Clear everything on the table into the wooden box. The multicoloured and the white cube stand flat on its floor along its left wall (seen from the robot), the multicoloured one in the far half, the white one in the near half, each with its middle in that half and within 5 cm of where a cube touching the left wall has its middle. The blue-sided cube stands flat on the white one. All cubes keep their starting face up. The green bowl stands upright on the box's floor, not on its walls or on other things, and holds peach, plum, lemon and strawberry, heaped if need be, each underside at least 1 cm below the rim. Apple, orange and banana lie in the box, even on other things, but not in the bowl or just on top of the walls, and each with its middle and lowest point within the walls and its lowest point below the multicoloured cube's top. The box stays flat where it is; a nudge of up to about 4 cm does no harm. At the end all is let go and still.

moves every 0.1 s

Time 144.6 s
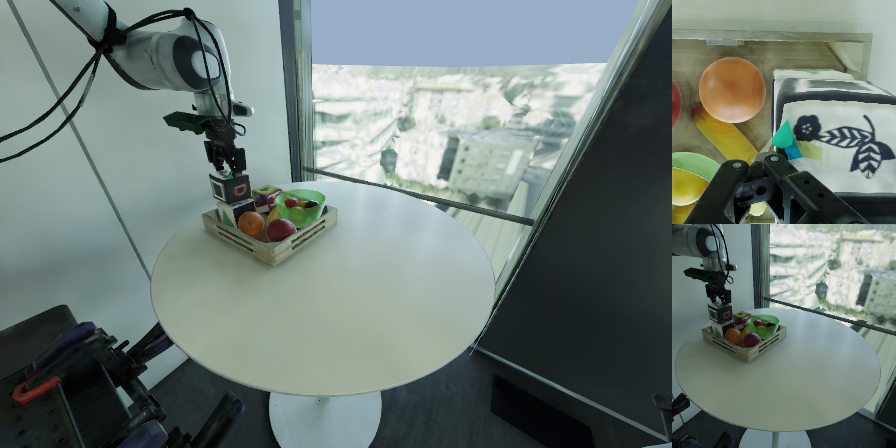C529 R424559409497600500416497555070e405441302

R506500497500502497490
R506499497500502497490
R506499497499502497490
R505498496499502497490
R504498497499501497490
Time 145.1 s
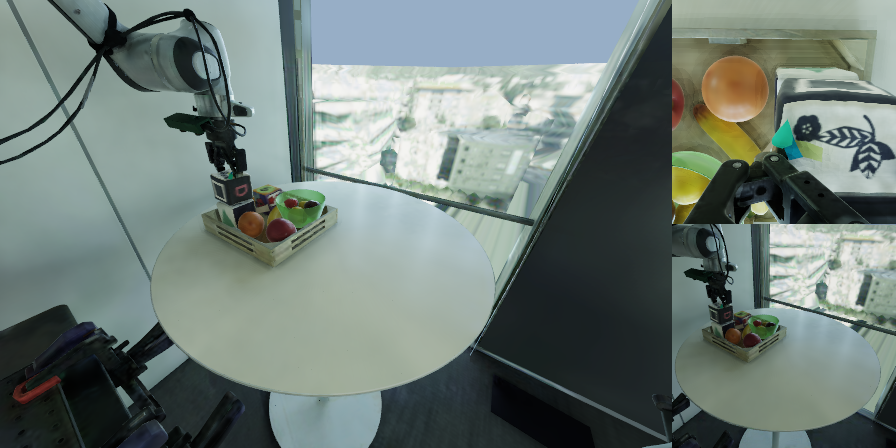C529 R425559409499600500417499555070e406441302

R503498497
R501498497
R500498498
R499498498
R499498498
R499498498
R499498498
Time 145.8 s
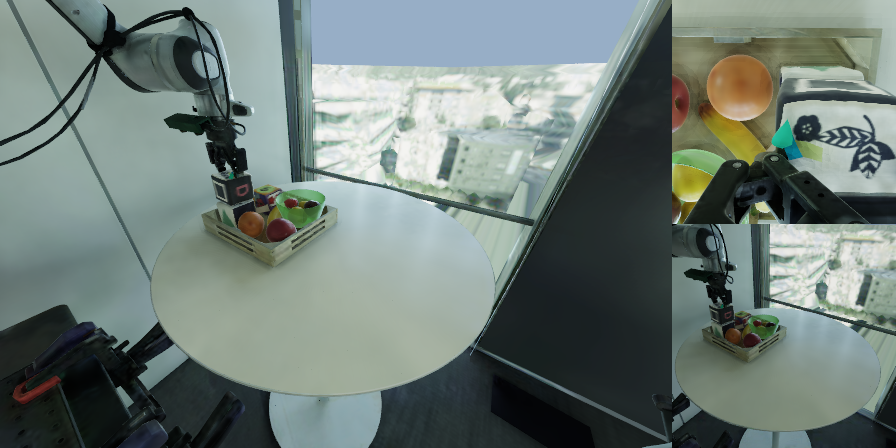C529 R426559408500600500417500556070e405440302

R499499498
hold
hold
hold
hold
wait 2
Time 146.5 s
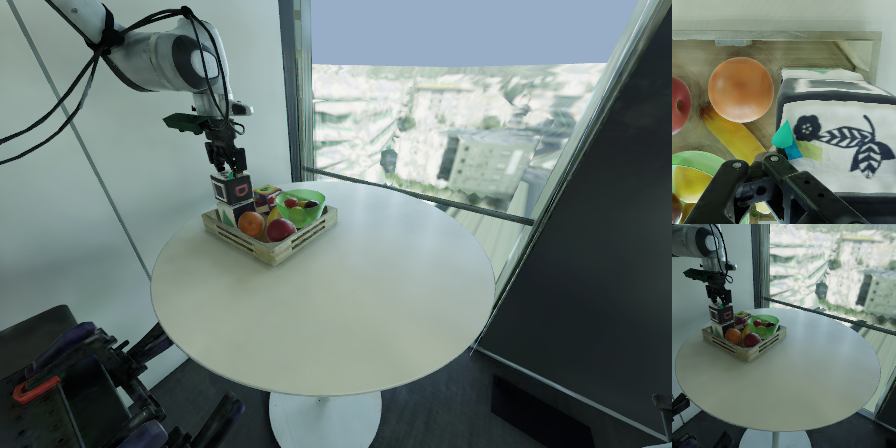C529 R426559408500600499417500556070e405440301

R500500500500500500519
R500500501500500500519
R500500501500500500519
R500500501500500500512
R500500501
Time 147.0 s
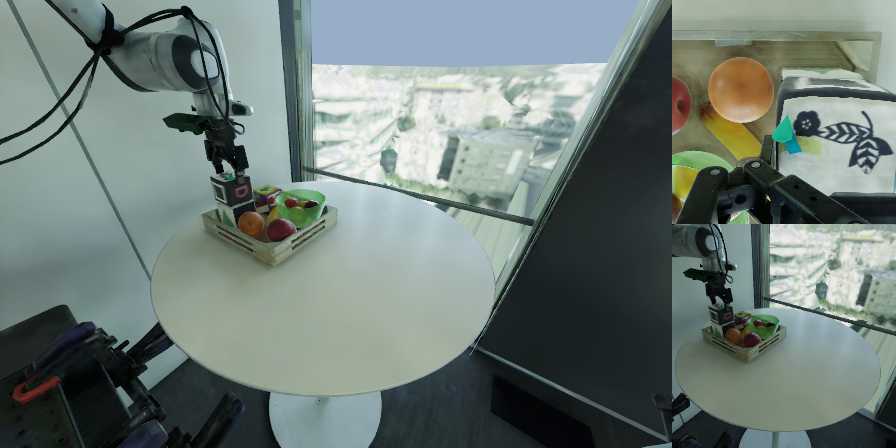C529 R426559408500600499417500556088e405440301

R500500501
R500500501
R501500501
R501500501
R501500501
R501500501
R501500501
R500484498
R499469494
R500447497
R500431501
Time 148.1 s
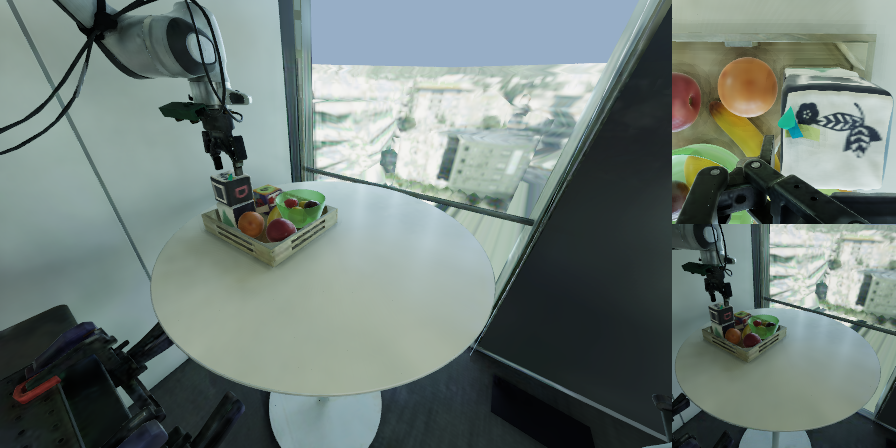C529 R426551407501600499417502556088e404438299

R496445498
R491467494
R487490490
R486503489
R488507489
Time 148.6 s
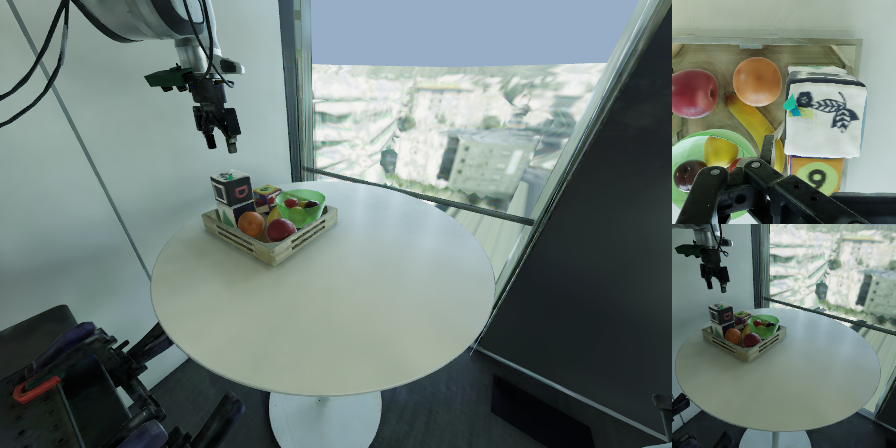C529 R425538405502600498417503555088e402434293

R488502489
R487496488502501503500
R488495490502501502500
R490496493502501502500
R491499496502501502500
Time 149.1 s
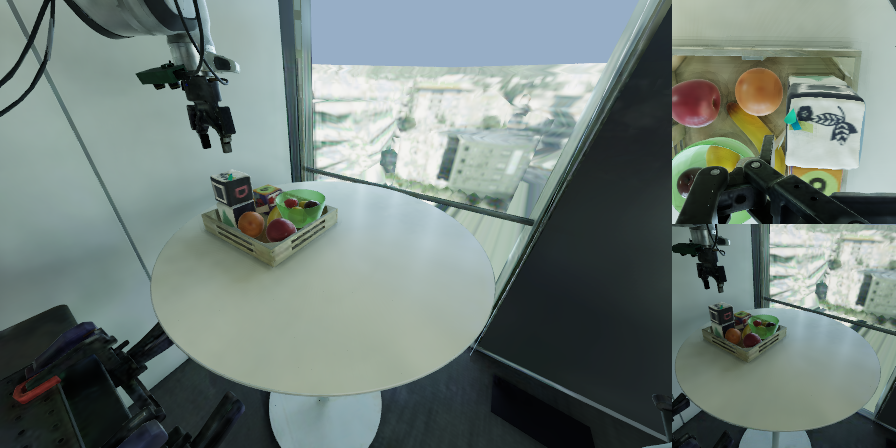C529 R423537402502600498417503555088e401432290

R493502498502500503500
R493503499502500503500
R494503499502500503500
R495502500
R497501500
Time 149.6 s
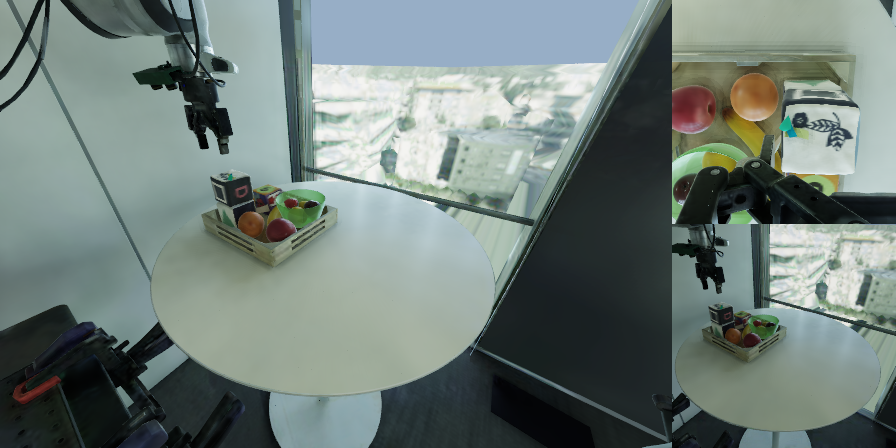C529 R422538402500600499417501556088e401432290

hold
hold
hold
R502500501
R502500501
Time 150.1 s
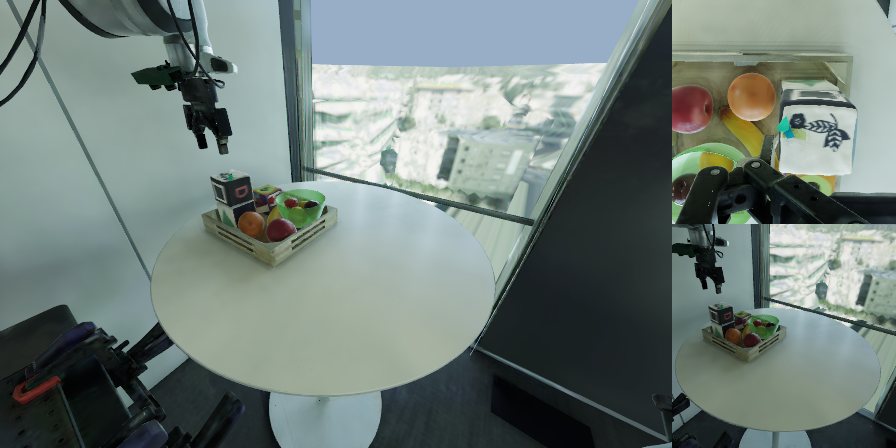C529 R421538402500600500417500556088e401431289

hold
hold
hold
hold
hold
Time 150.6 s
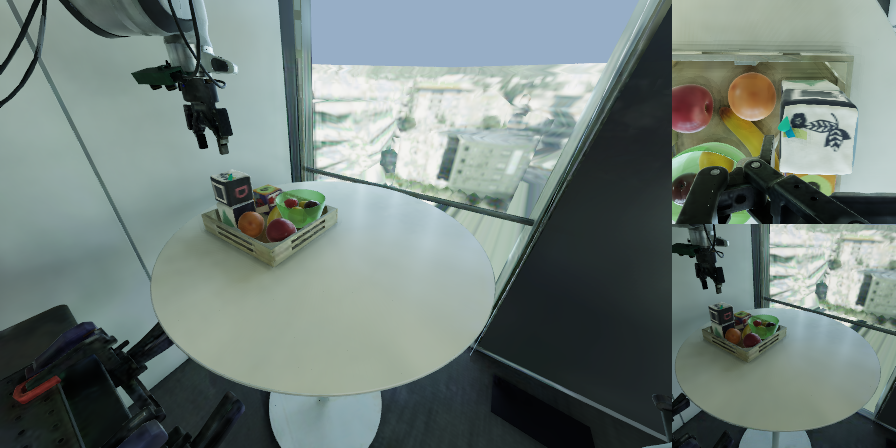C529 R422538401500600500417500555088e401431289

hold
hold
hold
hold
hold
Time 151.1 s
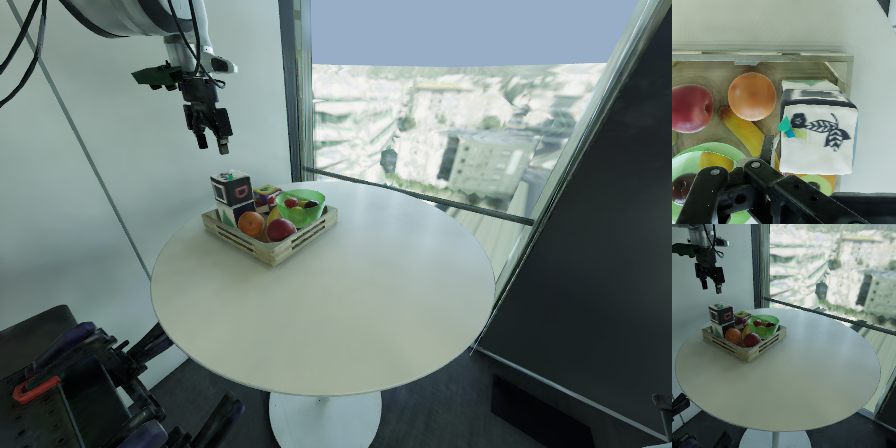C529 R422538401500600500417500555088e401431289

hold
hold
hold
hold
hold
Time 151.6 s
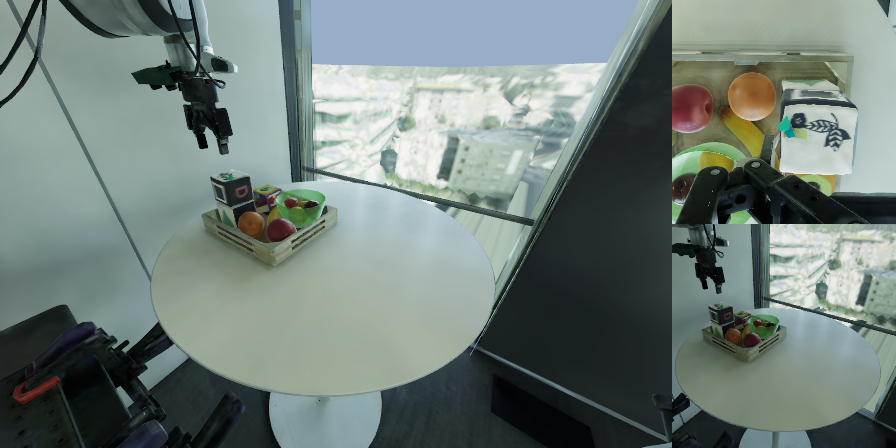C529 R422538402500600500417500555088e401431289

done
